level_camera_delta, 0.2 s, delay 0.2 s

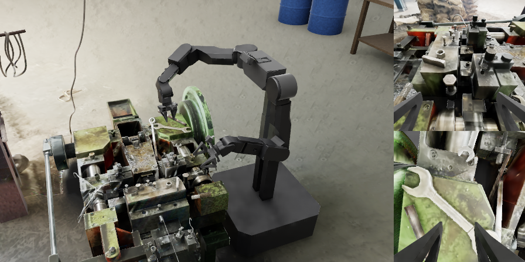R -157 1086 1708, 15 95 -26, -87 -1 -50, 42. L 9 1080 1327, -88 34 -33, -36 -2 93, 100. Camera 1155, 0 56 83, 100 0 0

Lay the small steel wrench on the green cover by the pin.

R522507437505511503501 L500500500500500500499
